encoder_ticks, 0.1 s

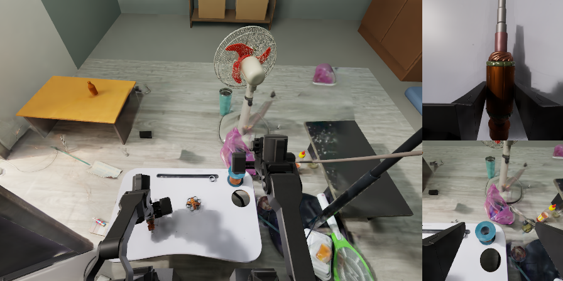R joints 1 69 74 -44 -1 0, 351 -173 290, 78 3 -63, 2 -100 -1, 86. L joints 7 78 40 -40 -4 -11, 244 220 37, 21 9 -97, 31 -95 -2, 28. Camera -61 -15 878, 63 -1 -77, 1 -100 1
2056,2833,2890,1548,2040,2053,86,2123,2932,2507,1593,2008,1927,28

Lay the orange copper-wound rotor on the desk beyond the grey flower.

2056,2833,2890,1548,2040,2053,86,2126,2906,2553,1526,2011,1927,0
